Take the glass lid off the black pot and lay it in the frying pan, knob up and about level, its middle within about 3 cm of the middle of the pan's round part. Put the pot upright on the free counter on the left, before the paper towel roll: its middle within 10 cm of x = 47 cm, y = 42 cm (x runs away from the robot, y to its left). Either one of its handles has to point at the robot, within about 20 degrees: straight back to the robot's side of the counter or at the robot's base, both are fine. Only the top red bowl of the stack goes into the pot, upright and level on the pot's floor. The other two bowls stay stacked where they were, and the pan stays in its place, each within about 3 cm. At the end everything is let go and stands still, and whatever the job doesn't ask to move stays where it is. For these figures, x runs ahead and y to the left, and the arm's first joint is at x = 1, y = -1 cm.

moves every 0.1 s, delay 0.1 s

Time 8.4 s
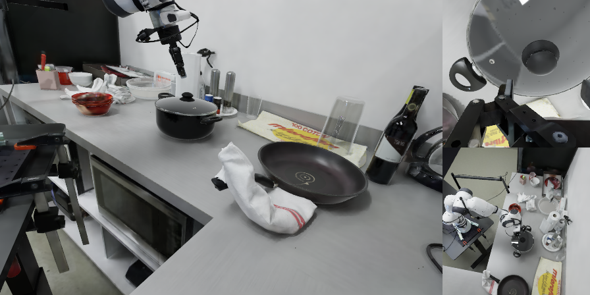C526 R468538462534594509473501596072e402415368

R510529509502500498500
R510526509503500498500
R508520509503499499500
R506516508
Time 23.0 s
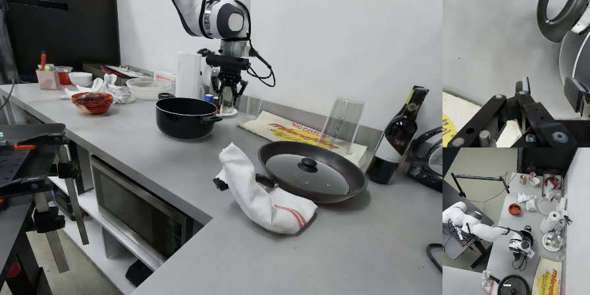C526 R509556453501600505405499530044e434446365

R487499510496491499500
R488500510496492499500
R490501510497493499500
R493501509497495499500
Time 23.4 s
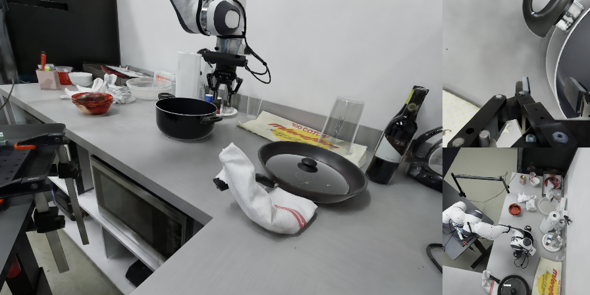C526 R504555456499600503403498522044e433446368

R494501507497495499500
R495502506497496499500
R495502506498496498500
R496501507498496498500
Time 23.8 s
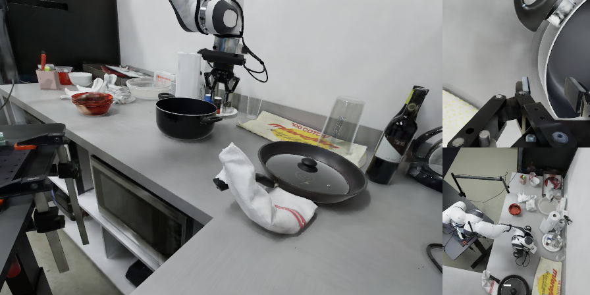C526 R502555458497600501402497518044e433447369

R497501504498497498500
R499501502498498498500
R501501501498498498500
R502501500498498498500
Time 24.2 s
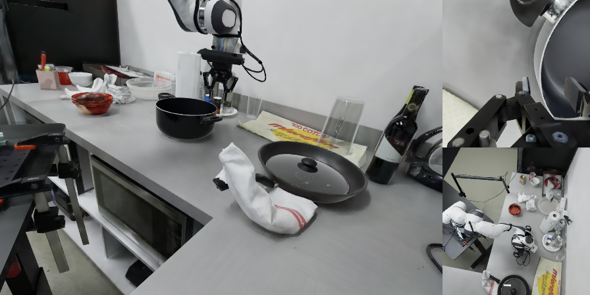C526 R500555460497600501401497516044e432447370

R502502500498499498500
R501502500
hold
hold
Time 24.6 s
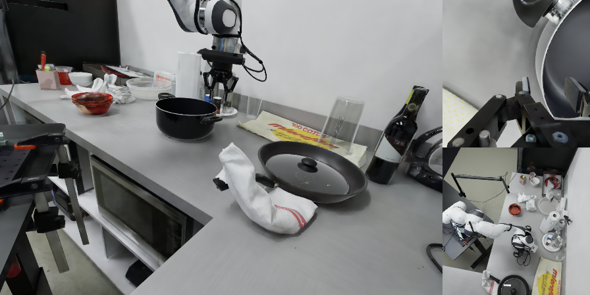C526 R501555460498600500401498514044e432448371

hold
hold
hold
hold
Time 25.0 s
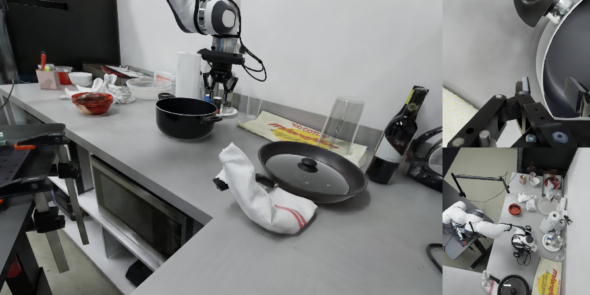C526 R501555460499600499401499515044e432448371

hold
hold
hold
R500513500
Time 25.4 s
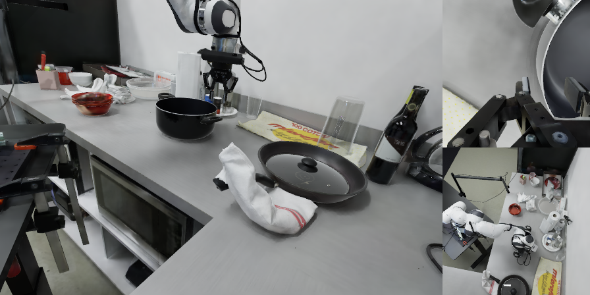C526 R501555460499600499401499515044e433449371

R500523499
R500530499
R502525500
R504523502
R506519502502500497500
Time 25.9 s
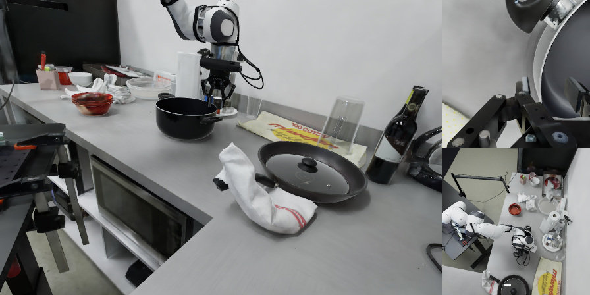C526 R499562459497600498401497515044e434451371

R506517503502500497500
R506515502502500497500
R506514502
R506513501
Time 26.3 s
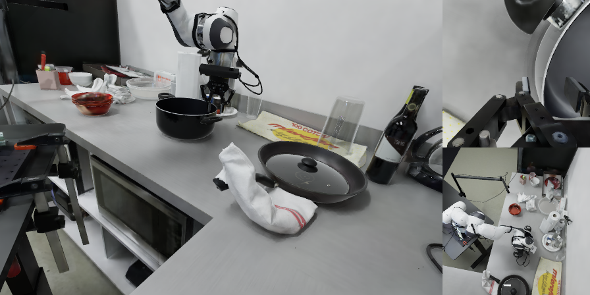C526 R499567459497600498401497515044e434454372

R506512501
R506512502
R506510502
R506507502
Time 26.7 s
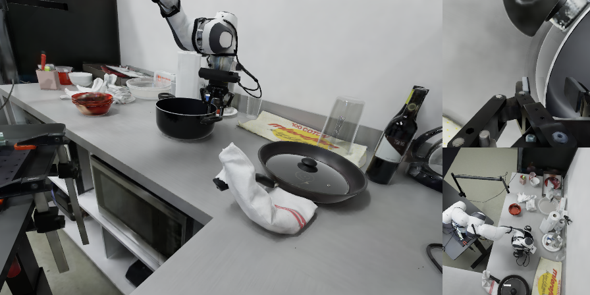C526 R499570459497600499401497515044e435455372

R506505502
R506503502
R506502502
R506502502
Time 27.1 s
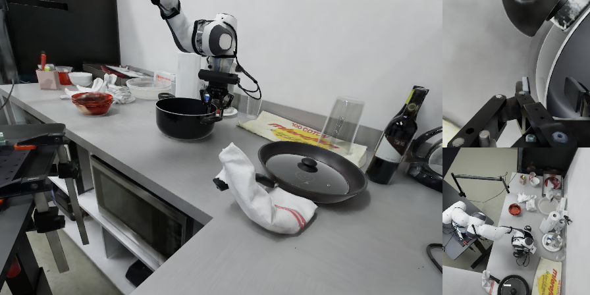C526 R499571459497600499401498515044e435456372

R505502501
R503501500501500499460
R501501500500501500460
R500500500500501500460
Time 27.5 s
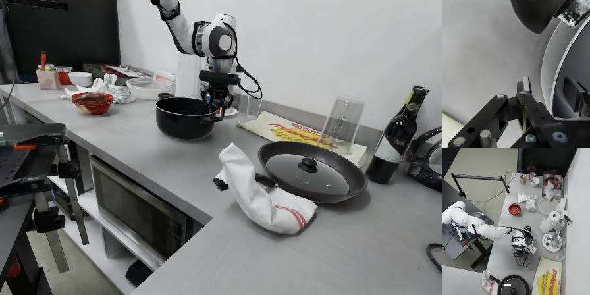C526 R501571459500600500401500515037e435456373

R499500500500500501468
R499500500500500501477
R499500500500500501487
hold
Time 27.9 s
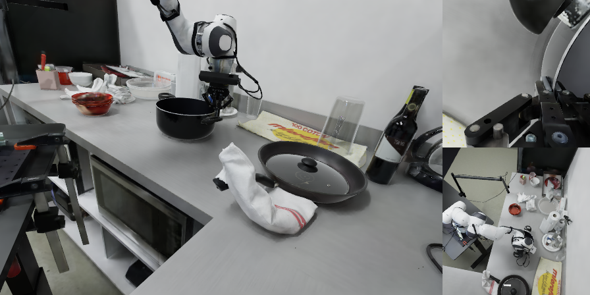C526 R501571459500600499401500516003e435456373

hold
hold
hold
hold
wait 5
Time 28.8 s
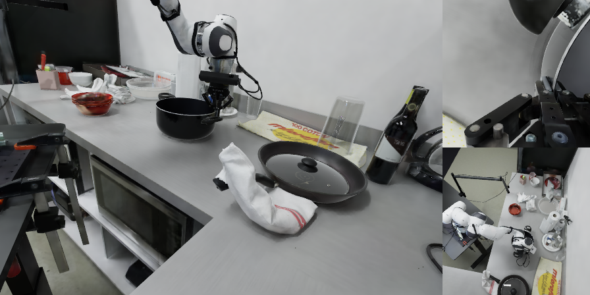C526 R501571459499600500401499516003e435456373

hold
R498492500
R497483499500501500496
R486472496500507501496
R476461494501512502496
R463458489500519502496
R452459484500524502496
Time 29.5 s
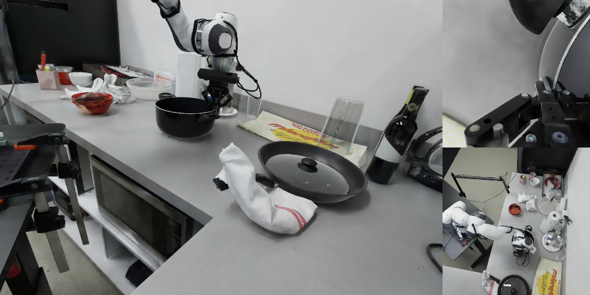C526 R499569460497600500403497522004e434454372

R459465484500519501496
R456470481501521500496
R455474478501523499496
R464477480501519499496
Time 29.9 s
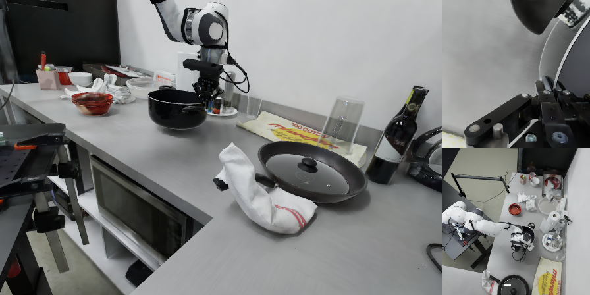C526 R488564459495600500409495541004e430444371

R461478478501521498496
R458478478501523498496
R452479477501527497496
R448479476501529497496
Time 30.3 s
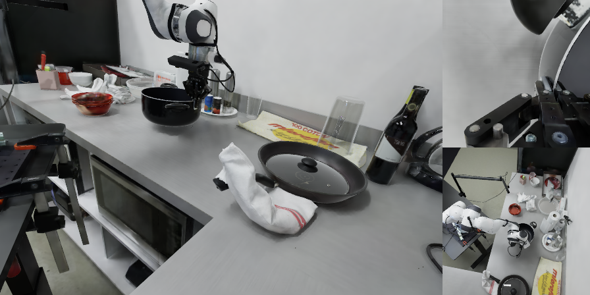C526 R478563456494600502419494559004e426436369

R446480476500529497496
R445480476500530497496
R446482476500530496496
R448484476501530496496
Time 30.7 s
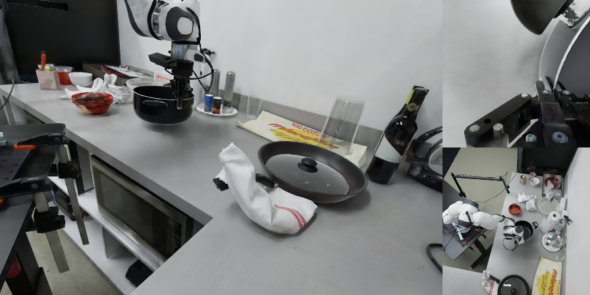C526 R461563452494600502442495581004e419427368

R463484480501522496496
R464487480502521496496
R467490481502521496496
R471491484502519496496
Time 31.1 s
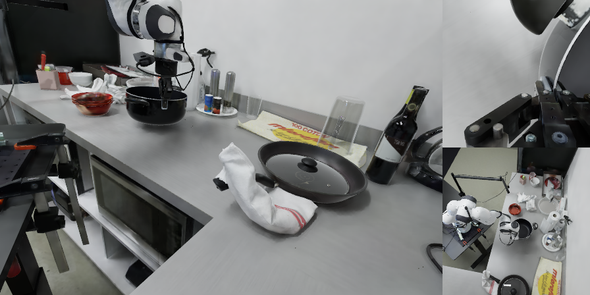C526 R450565448494600502461496592004e413422368

R475496486502515496496
R481498490502512496496
R486499492503510496496
R490498494503508496496
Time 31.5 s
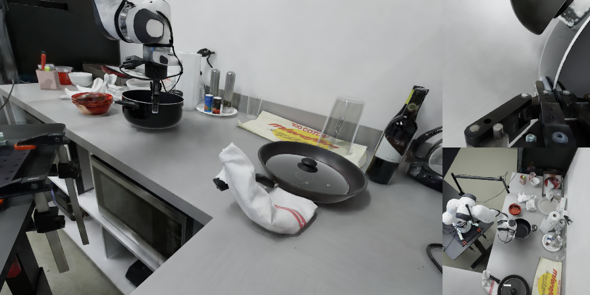C526 R444568445495600501471497596004e411421369

R492497495503506496496
R493497497503505496496
R493498497503505496496
R493499496502504497496
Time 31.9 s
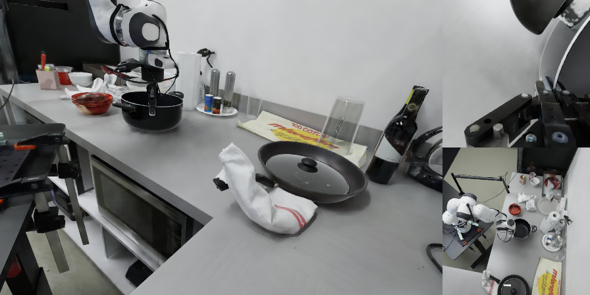C526 R442570445496600502476497597004e410421371

R493501495502504497496
R493501494502504497496
R494501494502503498496
R495500494501502498496
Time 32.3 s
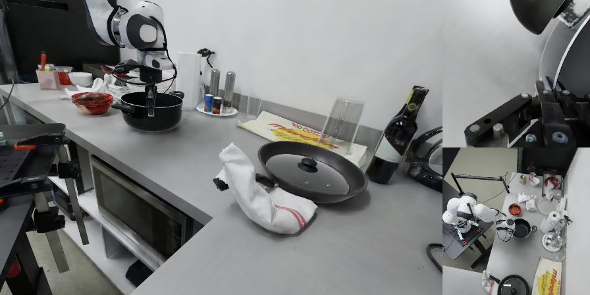C526 R441571445497600503479496598003e409421371

R496499494501502498496
R496499495
R496499495
R496499495
R497498494
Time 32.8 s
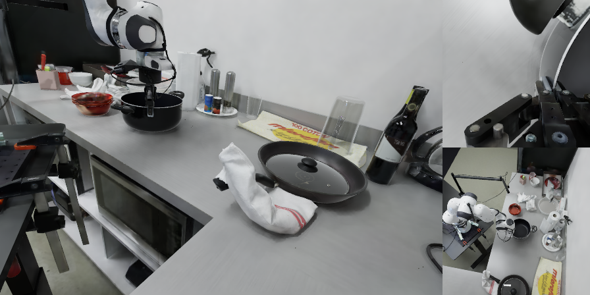C526 R441571445497600504480496598003e409421371

R498498495
R498498495
R498498496
R499498496
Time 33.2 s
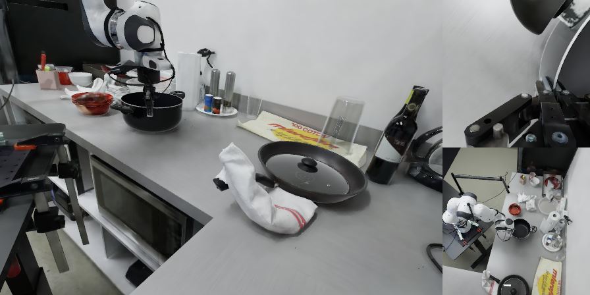C526 R440571444499600505481495598004e409421371

R499498497
R500498498
hold
hold
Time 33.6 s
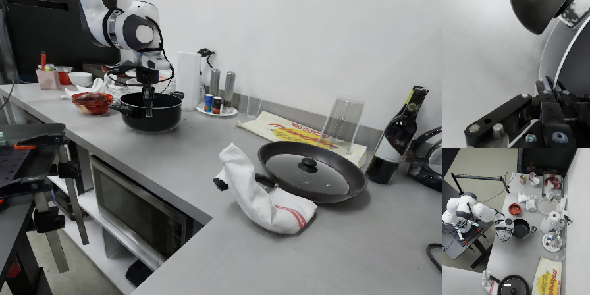C526 R440571443499600505481495598004e408420371

R501498501
R501498501
R501498501500499500536
R501498501500499500536
R501498501500499500535
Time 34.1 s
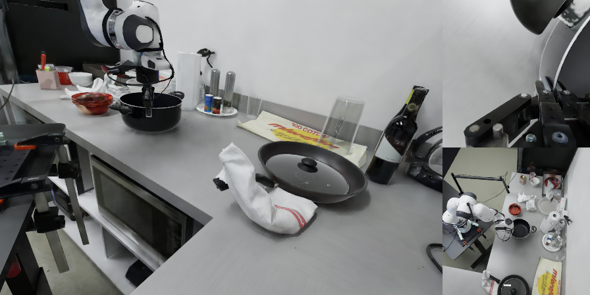C526 R440571444499600505481495598009e408420371

R499500500499499500526
R498496498499499501517
R497490498499500501507
R498475499
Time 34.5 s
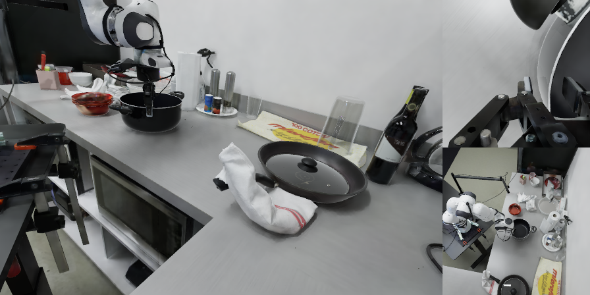C526 R441569444500600505480495598040e407418370

R497461499
R485450503504498502500
R473444507508495502500
R461457509512493503500
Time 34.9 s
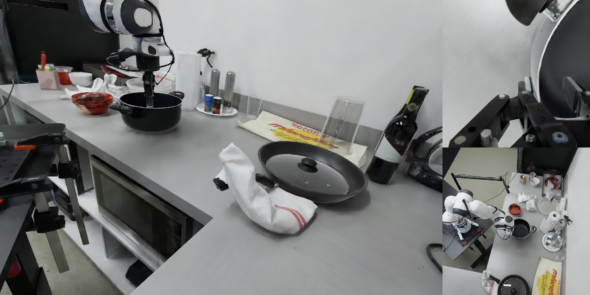C526 R440559446500600507478493597039e403414366

R454472509513492503500
R458485509514492502500
R459495511515492503520
R460499513516492504520
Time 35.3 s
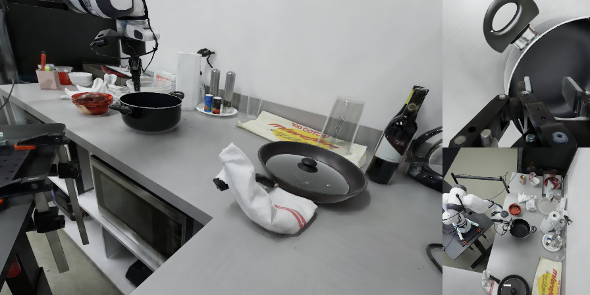C526 R426549450497598518469482593040e395408360

R465501514515493504518
R464503515515492505509
R463505518515492506500
R466506520515493507500
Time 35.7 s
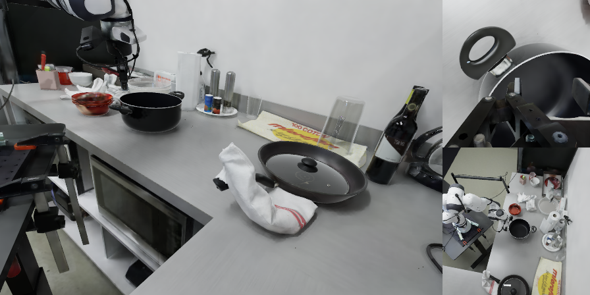C526 R414549453492595530461469587059e395407358

R464509522515493509500
R463511524516492511500
R466511524515494512500
R465513526516494513500
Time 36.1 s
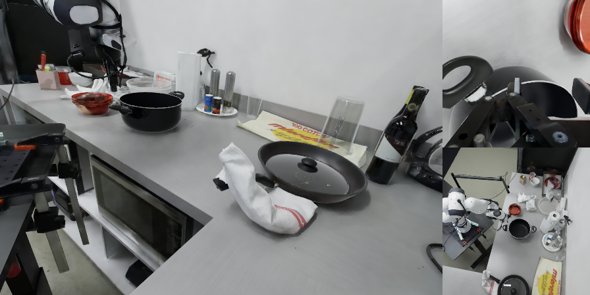C526 R402552456483591539453458578060e404411358

R464513527516494514500
R464513527515494514500
R469513527513495513500
R477511527512497511500
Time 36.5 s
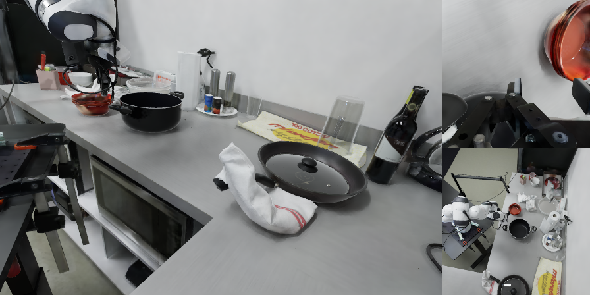C526 R390557459471584545451446569060e418421359

R485509527510499509500
R491508525508501507500
R495508523507502506500
R497508521506502505500
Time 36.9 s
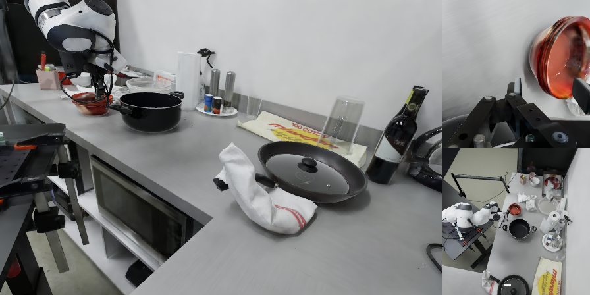C526 R383559462463579548452439563060e426430360

R498508520505502504500
R498508519505502504500
R499507519505502503500
R499507518505502503500
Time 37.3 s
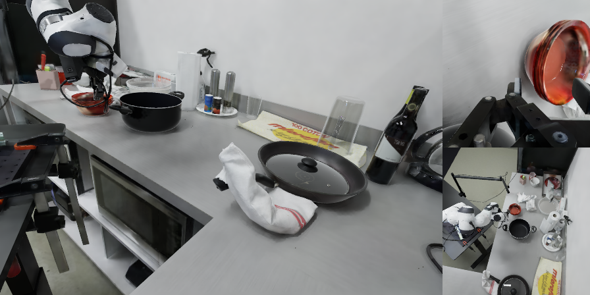C526 R381561464460577550453436561060e429435361

R502506517504502502500
R504504515504503502500
R505503514503503502500
R506502514503503501500
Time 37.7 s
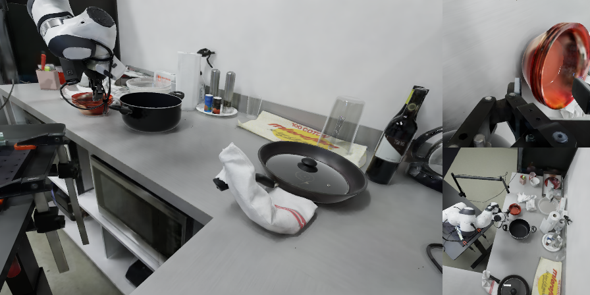C526 R379562465458576550454435560060e431437362

R506502513503503501500
R507502513503503501500
R505502511502503501500
R503502508
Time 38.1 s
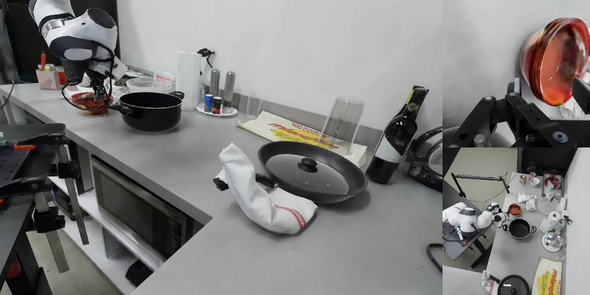C526 R381562467459575552454434560060e432439362

R501501504
hold
hold
hold
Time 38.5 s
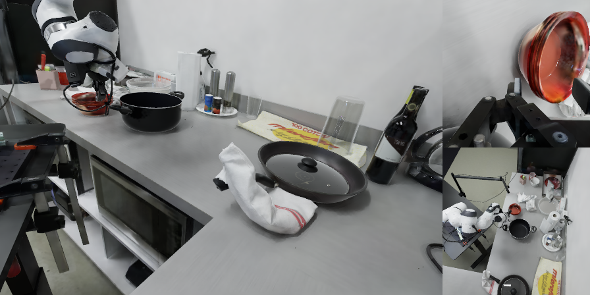C526 R381563468459574553456433560060e433441363

hold
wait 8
R496507505500499499476
R492513511499499499476
R490518515499500499478
